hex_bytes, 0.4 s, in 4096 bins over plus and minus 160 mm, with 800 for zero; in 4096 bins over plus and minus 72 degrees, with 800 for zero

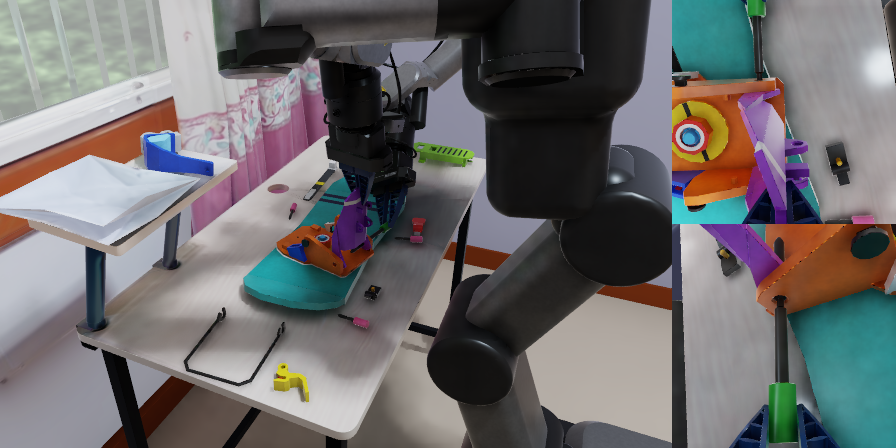R 105 559 981, -11 64 -76, -68 51 53, 15. L 43 442 864, 10 99 14, 79 1 -61, 5. Camera 601, 0 50 87, 100 0 0

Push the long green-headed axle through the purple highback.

8407FF838800800800FFF800800800800800800FA7
